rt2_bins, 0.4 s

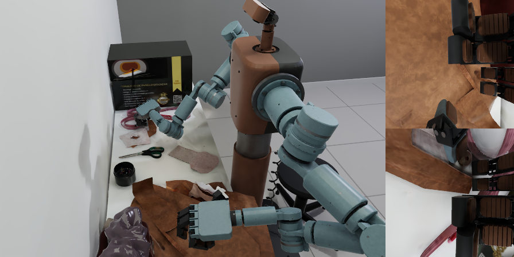R 467 -433 11, -16 -7 -98, 1 100 -8, 26, tips -72 -77 104, -74 -112 111, -53 -125 110, -14 -82 62, 5 -92 53. L 274 388 150, -9 -24 -97, 95 26 -15, 60, tips -74 72 109, -83 141 115, -60 154 113, -12 83 61, 8 92 53. Camera 356 1006 943, -8 -82 -56, -99 10 0

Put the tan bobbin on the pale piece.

0 128 129 126 129 129 129 228 129 127 126 128 129 127 131 137 124 128 128 128 128 128 128 128 128 128 128 128 128 150 128 128 128 128 128 128 128 128 128 128 128 128 128 128 128
